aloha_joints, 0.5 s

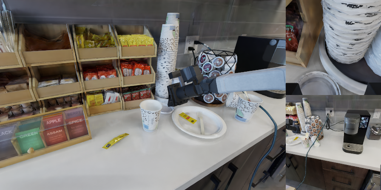R joints 12 151 126 -10 7 4, 661 127 30, 82 6 -56, 7 -100 1, 30. Camera 180 538 400, 79 -40 -46, -44 -90 2
[0.217, 2.634, 2.196, -0.169, 0.124, 0.073, 0.40]

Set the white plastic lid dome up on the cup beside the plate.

[0.210, 2.655, 2.177, -0.106, 0.135, 0.092, 0.42]
